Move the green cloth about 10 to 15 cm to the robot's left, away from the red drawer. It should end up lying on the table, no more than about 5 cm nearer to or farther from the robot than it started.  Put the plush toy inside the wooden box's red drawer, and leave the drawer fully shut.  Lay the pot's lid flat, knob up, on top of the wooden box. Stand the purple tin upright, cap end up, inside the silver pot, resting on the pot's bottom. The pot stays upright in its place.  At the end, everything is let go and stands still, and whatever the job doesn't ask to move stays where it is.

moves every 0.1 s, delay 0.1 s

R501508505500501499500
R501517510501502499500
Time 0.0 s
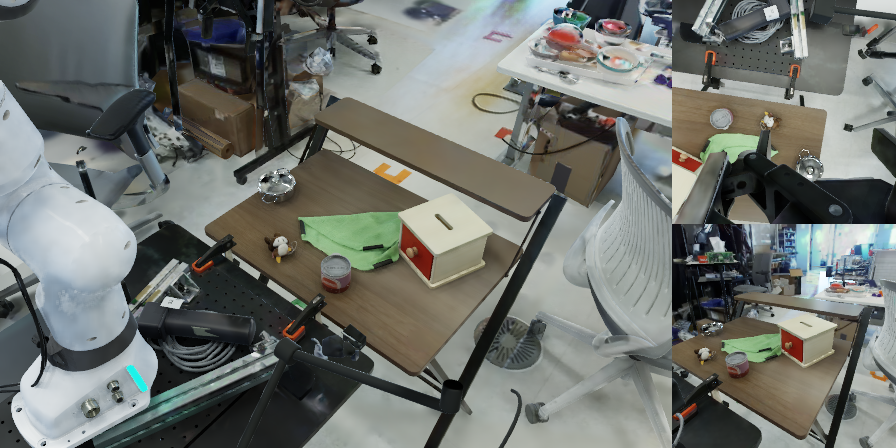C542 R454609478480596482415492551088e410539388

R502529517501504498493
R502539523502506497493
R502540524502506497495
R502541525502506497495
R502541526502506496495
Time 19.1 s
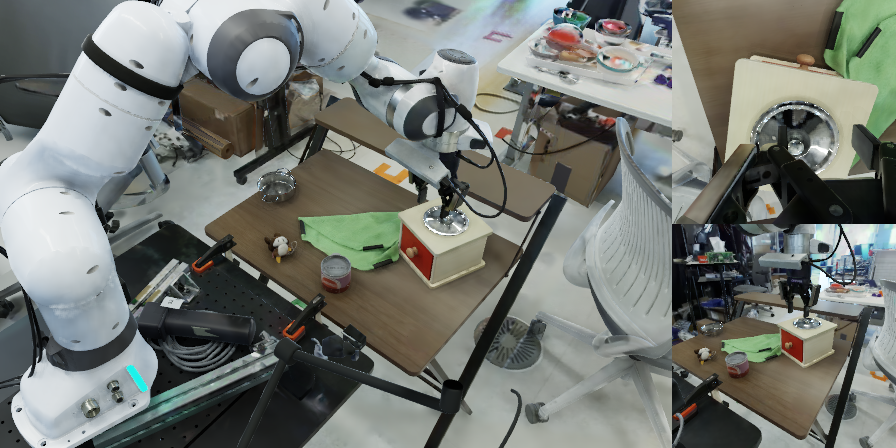C542 R549698478499600502434498575064e465572419

R452498476498492500510
R452497477498491499510
R449497476498490499507
R457496478498492499500
R456497477498491498509
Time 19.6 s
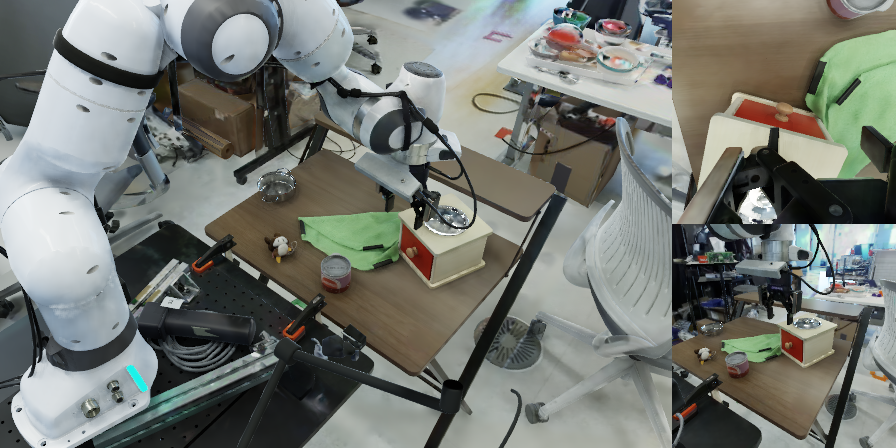C542 R533702473497600502427497568074e460564416

R455498477498491498509
R451500476498490498506
R458498479498491498500
R459502479498492498506
R460507479498493498506
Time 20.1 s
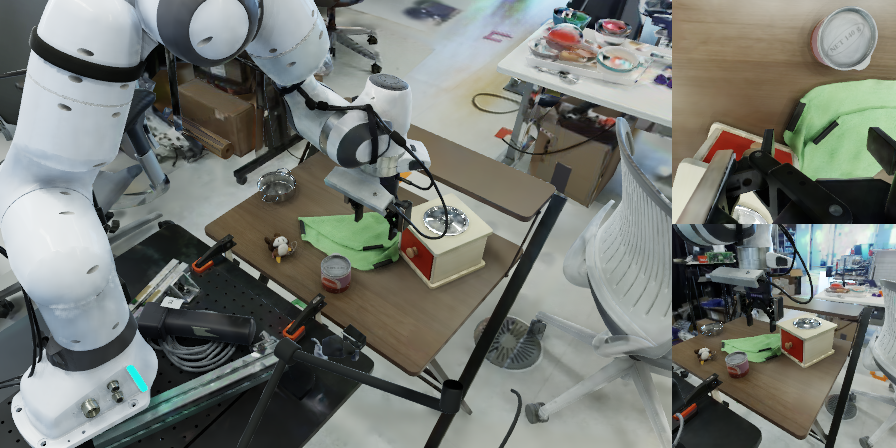C542 R520704468498600501421497561083e455559414

R458513479498493498505
R465510482499494498500
R468513484499496498500
R474513486499497498500
R477513488498498498500
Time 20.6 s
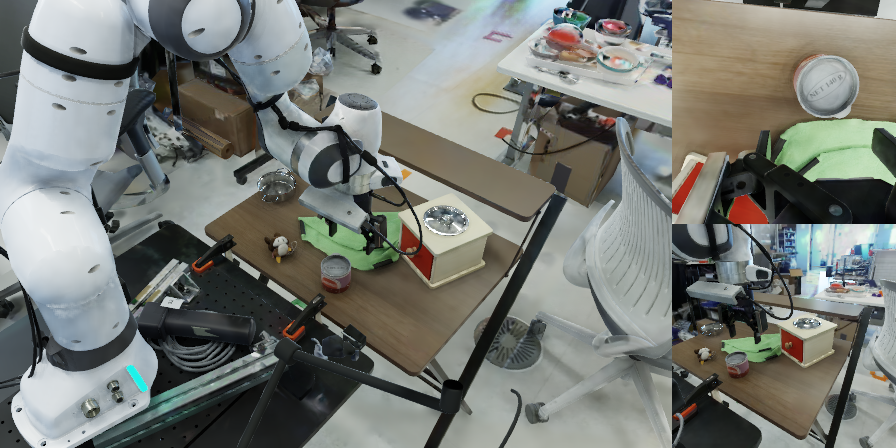C542 R508711464498600501418498557089e453558414

R480513490
R484512491
R491509493
R493509493
R495508494
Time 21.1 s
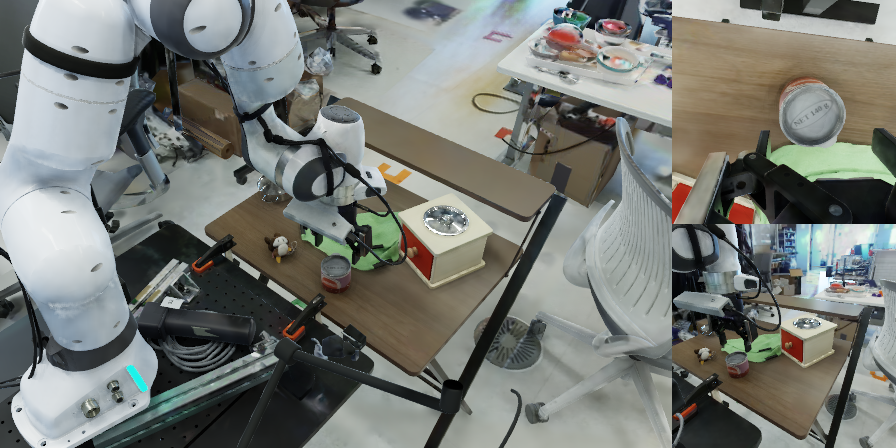C542 R501716461498600501416498555089e453558415

R495509494
R494509495
R494509495
R494509495
R495507495
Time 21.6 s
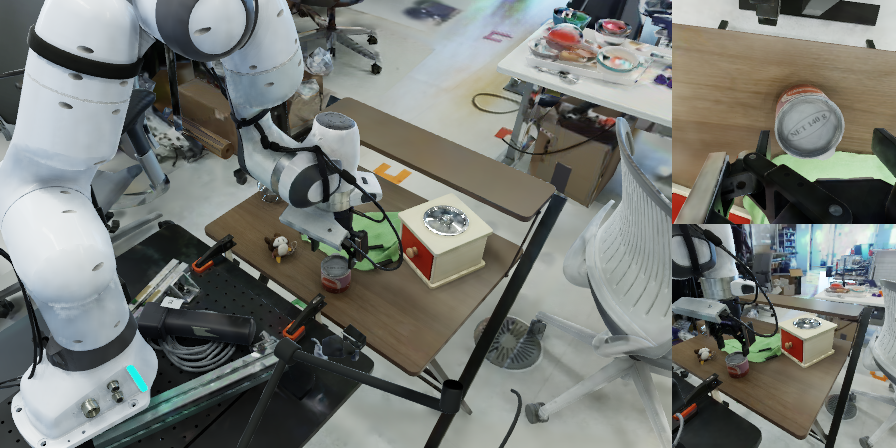C542 R499719461498600501416498555089e454559416

R497505495
R499503496
R500501496
R500500497
R499500497
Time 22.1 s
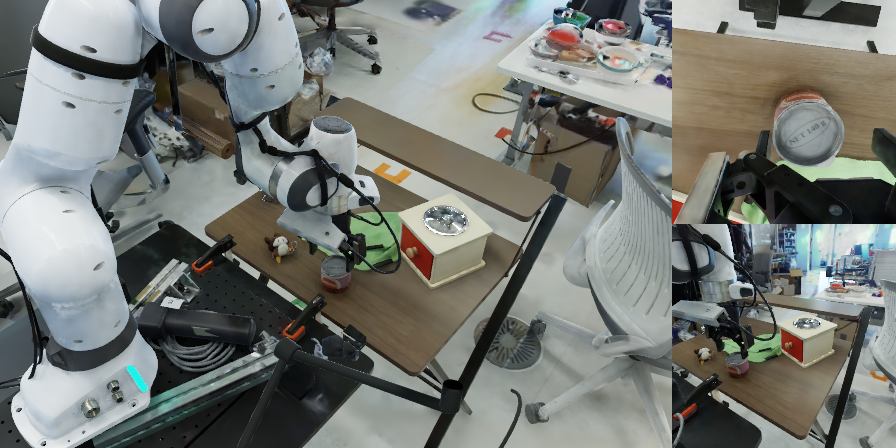C542 R499720460499600500416499555089e454560417

R499500498
hold
hold
hold
hold
